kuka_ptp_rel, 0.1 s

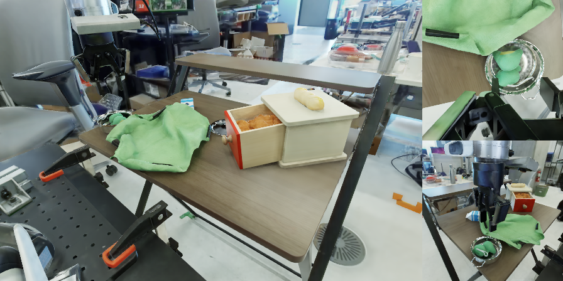R joints 18 21 10 -126 -7 147 -49, 486 270 116, 0 0 -100, -99 10 0, 52. Camera 239 -361 315, 60 61 -52, 70 -72 -4

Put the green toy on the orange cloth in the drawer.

PTP_REL {A1 0.20, A2 2.31, A3 -0.26, A4 0.42, A5 -1.02, A6 1.88, A7 0.51}
GRIP(51.8)
